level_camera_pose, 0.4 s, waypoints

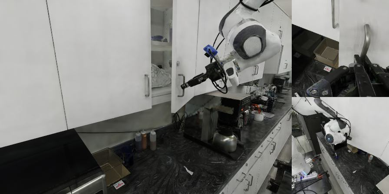R 175 104 646, -78 48 40, 44 -3 90, 9. Camera 685, -1 23 97, 100 2 0
R544526412422548540544497590009

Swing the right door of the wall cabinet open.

R565525404419548534539500592000
